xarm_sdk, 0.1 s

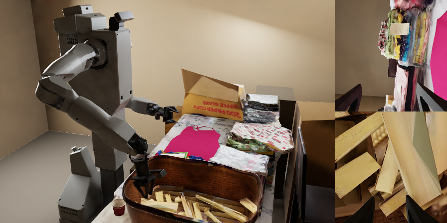R 551 -600 169, 27 -14 -95, -12 -99 11, 38. L 407 171 222, 93 -38 -2, -6 -9 -99, 67. Camera 1041 -1637 961, -34 88 -34, 93 36 0
right.set_servo_cartesian([550.9, -599.7, 168.9, 173.4, -16.3, -4.9])
right.set_gripper_position(358)
left.set_servo_cartesian([407.5, 170.9, 221.7, -91.1, -5.8, -112.0])
left.set_gripper_position(637)

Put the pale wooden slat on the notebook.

right.set_servo_cartesian([552.1, -595.2, 161.3, 173.3, -15.7, -8.3])
right.set_gripper_position(353)
left.set_servo_cartesian([409.1, 171.6, 223.3, -91.0, -5.7, -112.0])
left.set_gripper_position(643)
